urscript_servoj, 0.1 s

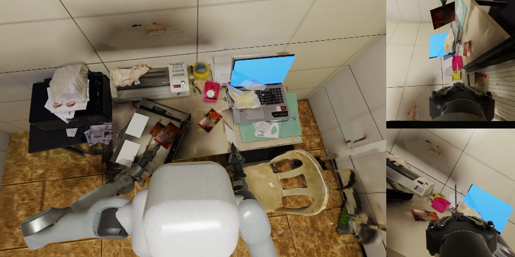R joints 58 -72 -144 118 -18 24 17, 320 -274 152, 100 7 -5, 9 -85 51, 1. L joints 80 -20 13 -119 52 14 -26, 346 125 136, 75 -63 -19, -14 13 -98, 1. Camera 55 -42 1232, 32 -2 -95, -6 -100 0
servoj([1.0133, -1.2579, -2.5152, 2.0679, -0.3192, 0.4148, 0.2962]) # right
rq_move(252) # right
servoj([1.3924, -0.3424, 0.2266, -2.0702, 0.9126, 0.2488, -0.4502]) # left
rq_move(252) # left

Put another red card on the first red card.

servoj([1.0055, -1.2298, -2.5260, 2.0704, -0.3150, 0.4104, 0.3240]) # right
rq_move(255) # right
servoj([1.1842, -0.4827, 0.2232, -2.1234, 0.9340, 0.1996, -0.0793]) # left
rq_move(255) # left
